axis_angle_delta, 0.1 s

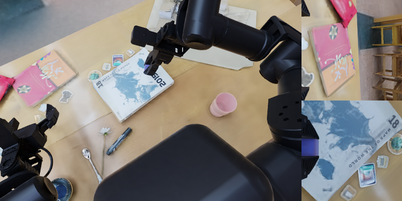R 439 -197 80, 22 30 -93, 80 -59 0, 29. L 485 234 138, 81 -11 -57, -13 -99 0, 108. Camera 116 -4 783, 27 -17 -95, -54 -84 0

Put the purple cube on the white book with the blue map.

right position: 0.9 1.7 -1.0; rotation: 0.66 -0.55 0.51 0.4; gripper: 1.3
